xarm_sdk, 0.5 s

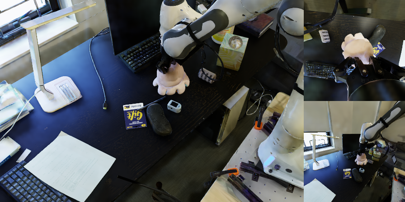R 514 2 201, 0 0 -100, 5 100 0, 35. Camera 20 723 1135, 39 -47 -79, -78 -62 -1
arm.set_servo_cartesian([513.6, 1.7, 201.0, 179.9, 0.2, 177.3])
arm.set_gripper_position(333)

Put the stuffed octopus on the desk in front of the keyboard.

arm.set_servo_cartesian([540.5, -69.1, 200.2, 180.2, -0.3, 177.7])
arm.set_gripper_position(2)
